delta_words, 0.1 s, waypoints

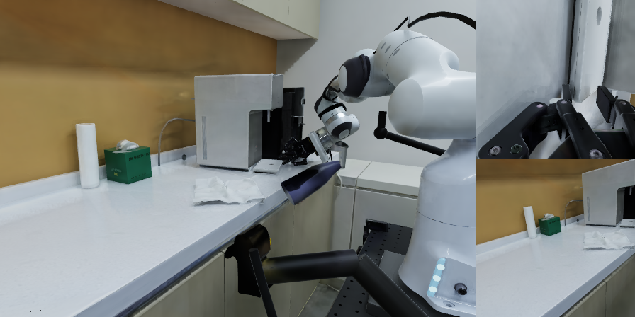R 198 292 1283, -85 51 11, -50 -86 10, 34. Camera 319, 0 22 98, 100 0 0

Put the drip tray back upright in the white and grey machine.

R right 27 up 10 near 11 tipaway 1 close 1
